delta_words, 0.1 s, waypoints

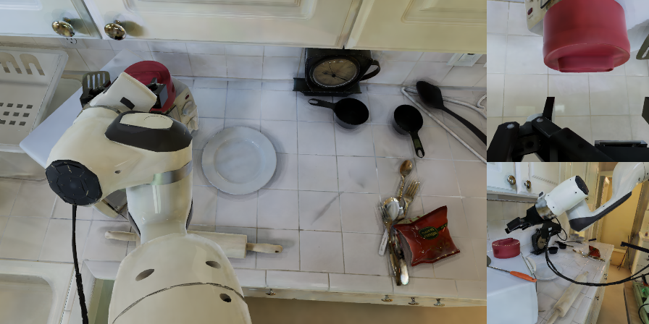R -228 559 428, -6 54 84, -100 -1 -7, 87. Camera 887, 0 91 41, 100 1 0

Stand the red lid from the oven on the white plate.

R right 6 down 2 near 5 tipright 1
